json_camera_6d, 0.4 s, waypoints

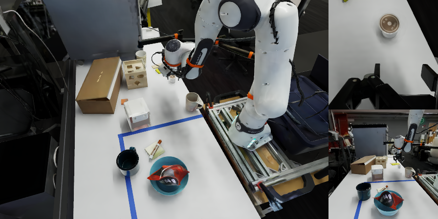R 60 -205 1164, 5 28 96, 99 10 -8, 65. Camera 871, 0 -64 -76
{"arm": {"position": [0.060, -0.205, 1.164], "rotation": [0.118, -0.956, 0.268, 0.992, 0.100, -0.079], "gripper": 0.065}}

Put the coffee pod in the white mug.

{"arm": {"position": [0.052, -0.222, 1.197], "rotation": [0.096, -0.958, 0.270, 0.994, 0.078, -0.076], "gripper": 0.066}}
